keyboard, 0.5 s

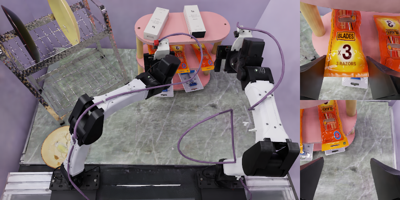R 323 658 582, -2 52 86, 100 0 2, 87. L 44 711 626, -8 26 96, 99 -4 10, 72. Camera 958, 1 85 52, 100 -1 0

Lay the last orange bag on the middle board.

L> x40
